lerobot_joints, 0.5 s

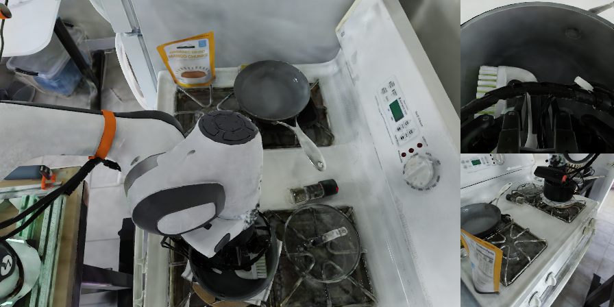R joints -15 9 17 -117 -25 123 108, 575 -54 80, -1 -31 -95, -100 3 0, 29. Camera 557 -130 687, 6 45 -89, 99 -12 0
{"j1.pos": -15.0, "j2.pos": 9.4, "j3.pos": 16.7, "j4.pos": -117.1, "j5.pos": -25.4, "j6.pos": 122.8, "j7.pos": 107.9, "grip.pos": 33}

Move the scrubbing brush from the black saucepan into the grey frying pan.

{"j1.pos": -15.0, "j2.pos": 9.1, "j3.pos": 16.7, "j4.pos": -117.3, "j5.pos": -25.4, "j6.pos": 122.8, "j7.pos": 107.9, "grip.pos": 0}
